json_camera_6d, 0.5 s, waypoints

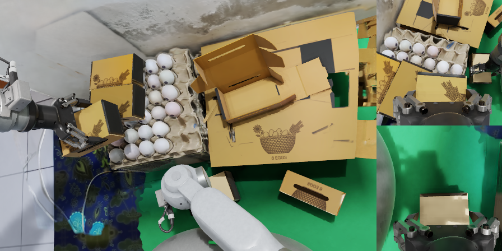R 35 225 969, 16 30 94, -31 -89 34, 97. L -214 -6 758, 60 8 80, 35 87 -35, 89. Camera 974, -39 -20 -90
{"right": {"position": [0.035, 0.225, 0.969], "rotation": [-0.938, 0.343, 0.046, -0.308, -0.889, 0.339], "gripper": 0.097}, "left": {"position": [-0.214, -0.006, 0.758], "rotation": [0.721, -0.492, -0.489, 0.351, 0.867, -0.354], "gripper": 0.089}}

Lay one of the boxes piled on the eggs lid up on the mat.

{"right": {"position": [0.035, 0.225, 0.969], "rotation": [-0.938, 0.342, 0.046, -0.307, -0.889, 0.340], "gripper": 0.097}, "left": {"position": [-0.192, 0.154, 0.779], "rotation": [0.488, -0.817, -0.309, 0.677, 0.577, -0.457], "gripper": 0.084}}
